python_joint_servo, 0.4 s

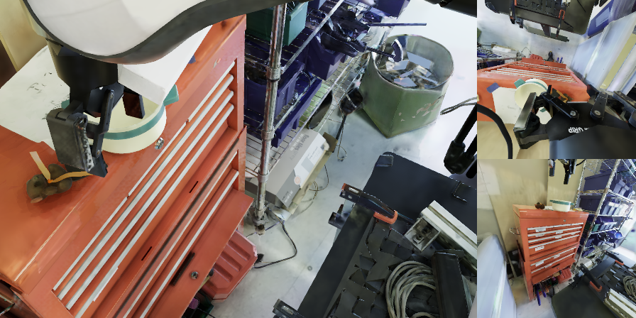R joints 10 6 8 -105 2 112 2, 562 190 128, 0 5 -100, -26 96 5, 83. Camera 267 393 544, 33 -50 -80, -84 -55 0
arm.servo_j([0.180, 0.109, 0.132, -1.835, 0.044, 1.948, 0.034])
arm.gripper.move(0.083)

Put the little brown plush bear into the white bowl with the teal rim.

arm.servo_j([0.218, 0.308, 0.143, -1.592, -0.027, 1.923, 0.049])
